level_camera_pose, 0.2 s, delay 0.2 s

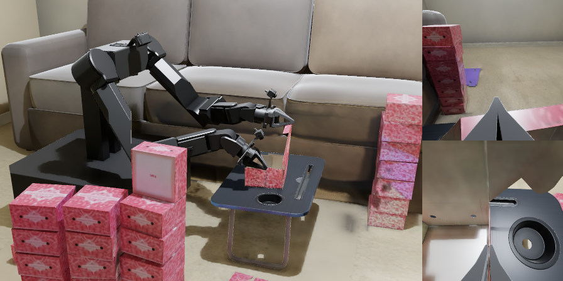R 194 695 1621, 80 57 -21, -25 0 -97, 2. L 295 545 1698, 92 11 -38, -39 0 -92, 0. Camera 1029, 0 34 94, 100 0 0
R549674655580557479475500403002 L574636674592511462461500408000

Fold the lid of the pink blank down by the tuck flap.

R549674655580557480475500403000 L575633677591518463463499407000
